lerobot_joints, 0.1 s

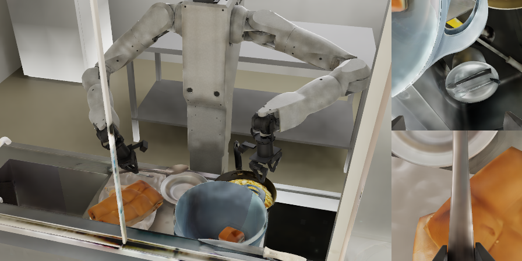R joints -21 -46 36 100 14 -11 85, 479 -190 168, -16 42 -89, 94 33 -1, 20. L joints 68 66 -79 -107 -18 16 88, 536 338 309, 3 15 -99, -91 41 3, 69. Torso joints -68. Base. Head 0 56. Camera 1793 430 1342, -79 -22 -56, -27 96 0
{"right_j1.pos": -20.6, "right_j2.pos": -46.4, "right_j3.pos": 35.8, "right_j4.pos": 100.0, "right_j5.pos": 14.1, "right_j6.pos": -11.1, "right_j7.pos": 84.9, "right_grip.pos": 22, "left_j1.pos": 68.5, "left_j2.pos": 66.2, "left_j3.pos": -79.1, "left_j4.pos": -106.6, "left_j5.pos": -18.3, "left_j6.pos": 16.4, "left_j7.pos": 87.7, "left_grip.pos": 77, "t1.pos": -67.7, "forward.pos": 0.0, "left.pos": 0.0, "turn_left.pos": 0.0, "pan.pos": 0.0, "tilt.pos": 56.3}

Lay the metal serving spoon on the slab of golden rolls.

{"right_j1.pos": -26.7, "right_j2.pos": -44.5, "right_j3.pos": 39.3, "right_j4.pos": 92.6, "right_j5.pos": 12.6, "right_j6.pos": -1.5, "right_j7.pos": 88.3, "right_grip.pos": 9, "left_j1.pos": 68.5, "left_j2.pos": 66.2, "left_j3.pos": -79.1, "left_j4.pos": -106.6, "left_j5.pos": -18.3, "left_j6.pos": 16.4, "left_j7.pos": 87.7, "left_grip.pos": 78, "t1.pos": -67.7, "forward.pos": 0.0, "left.pos": 0.0, "turn_left.pos": 0.0, "pan.pos": 0.0, "tilt.pos": 56.4}
